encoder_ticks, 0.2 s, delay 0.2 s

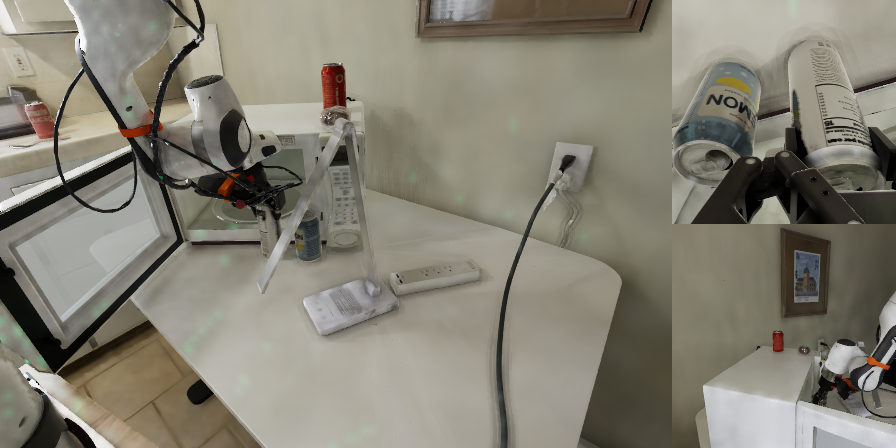R joints 6 18 3 -135 -22 172 25, 579 117 124, 32 3 -95, -9 100 0, 56. Camera 12 -407 519, 75 43 -50, 47 -88 -5
2111,2250,2084,515,1793,4010,2327,56

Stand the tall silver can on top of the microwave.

2096,2226,2105,512,1815,3981,2309,56
